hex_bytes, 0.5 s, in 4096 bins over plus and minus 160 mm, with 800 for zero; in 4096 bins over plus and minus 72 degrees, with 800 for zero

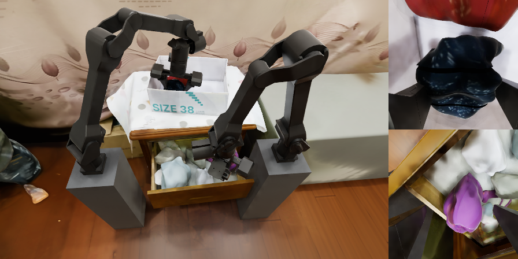R 120 645 375, 12 97 21, -85 0 53, 86. L -73 499 619, -17 99 -1, 98 17 -8, 62. Camera 810, 0 77 64, 100 -1 0

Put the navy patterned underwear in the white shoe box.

75B8AEA4F7E383573D00B8118007F07F580B800128
